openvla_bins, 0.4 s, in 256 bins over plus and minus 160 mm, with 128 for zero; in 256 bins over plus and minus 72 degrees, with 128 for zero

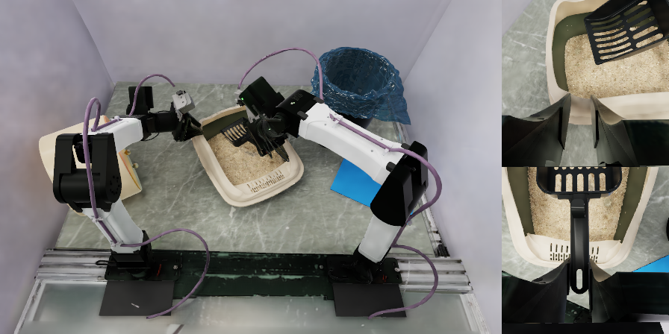R 36 -51 812, -23 10 97, 83 -51 25, 22. L -164 -125 923, 85 -14 51, 39 82 -42, 26. Camera 848, 2 -54 -84

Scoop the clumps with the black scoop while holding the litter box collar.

128 146 152 128 128 128 0 128 128 128 128 128 128 78
